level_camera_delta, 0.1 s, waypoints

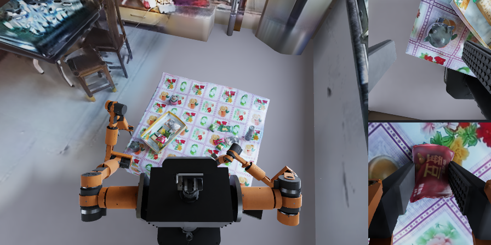R 166 1398 475, -16 95 26, 86 0 52, 35. L -402 1208 599, -1 100 -2, 100 1 0, 72. Camera 1418, -2 87 49, 100 2 0

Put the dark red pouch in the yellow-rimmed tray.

R503477498500499499497
